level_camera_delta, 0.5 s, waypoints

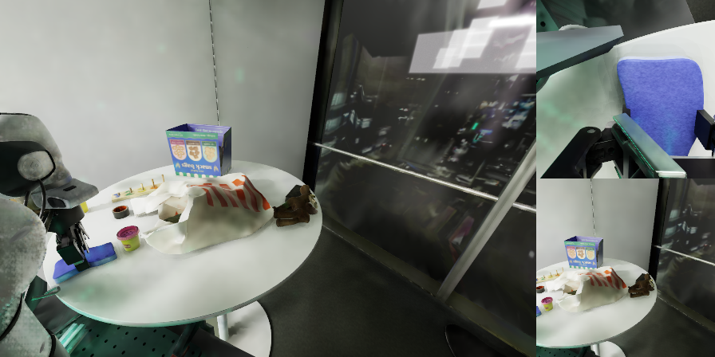R -451 411 351, 3 100 -1, -63 3 78, 57. Camera 426, 2 43 90, 100 -4 0

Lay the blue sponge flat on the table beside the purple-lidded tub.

R483496514501499503460
